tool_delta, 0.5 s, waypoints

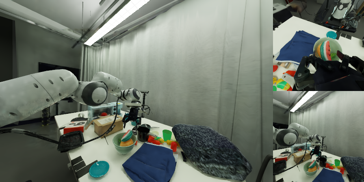R -39 307 614, -17 72 -67, -97 0 25, 88. Camera 449, 0 4 100, 100 -3 0

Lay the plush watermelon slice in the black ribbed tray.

R480504542501500500460
